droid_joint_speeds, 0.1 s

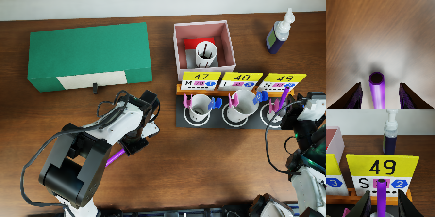R joints -35 65 19 27 -29 -12, 322 -371 161, 96 -7 -29, -6 -100 4, 25. L joints -31 107 62 -59 -6 24, 228 135 17, -16 21 -96, -81 -59 1, 36. Camera 26 38 897, 35 -2 -93, -4 -100 1

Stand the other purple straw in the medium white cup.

[0.00, 0.00, 0.00, 0.00, 0.00, 0.00, 0.73, 0.00, 0.02, 0.02, -0.03, 0.00, 0.00, 0.67]
